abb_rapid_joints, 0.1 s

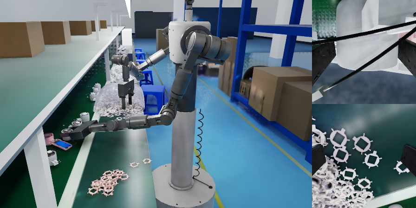R joints 148 -89 -135 -86 46 123 -96, 381 -124 101, 1 0 -100, 44 90 1, 94. L joints -105 -105 110 -55 31 1 158, 741 115 37, 87 -42 -28, 43 90 0, 75. Torso joints 286. Base. Camera 382 1403 663, -13 -93 -34, -99 13 0
T_ROB_R: MoveAbsJ [147.8,-89.1,-135.3,-86.2,46.3,123.1,-96.0], vmax, fine, tool0;
T_ROB_R: g_MoveTo 93.9;
T_ROB_L: MoveAbsJ [-104.7,-105.0,110.4,-55.4,30.9,0.9,157.8], vmax, fine, tool0;
T_ROB_L: g_MoveTo 75.4;
Set_torso [285.9];
Set_base [0.0,0.0,0.0];

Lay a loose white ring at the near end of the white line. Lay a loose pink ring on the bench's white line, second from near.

T_ROB_L: MoveAbsJ [-103.1,-102.3,115.8,-63.6,29.5,6.8,155.0], vmax, fine, tool0;
Set_base [-0.1,0.0,0.0];
